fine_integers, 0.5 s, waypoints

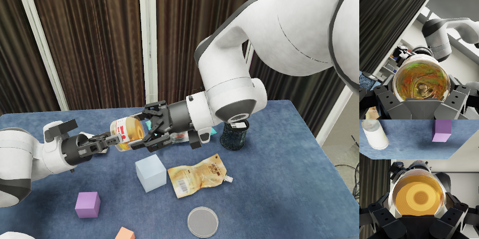R 420 85 231, -7 94 -32, -100 -7 0, 85. L 421 107 221, 8 -94 34, -83 12 54, 81. Camera -57 -3 722, 73 -5 -68, -4 -100 3
42046,8548,23124,-15109,14000,10769,8485,42115,10694,22090,11581,-5373,9060,8058

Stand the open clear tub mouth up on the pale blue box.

42244,8320,22652,-15079,13960,10945,4320,42120,10744,22217,11582,-5386,9056,4051
